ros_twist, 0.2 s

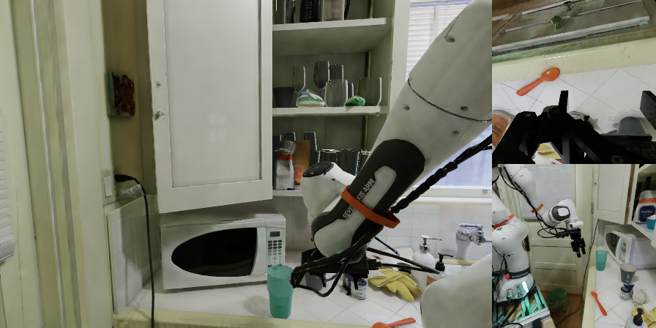R 359 -101 183, 10 -38 -92, 80 57 -15, 75. Camera -71 447 573, 85 -52 -11, -52 -85 -1

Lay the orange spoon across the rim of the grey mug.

twist: {linear: {x: -0.028, y: -0.241, z: -0.111}, angular: {x: -0.17, y: -0.24, z: -0.99}}
gripper: {position: 0.073}
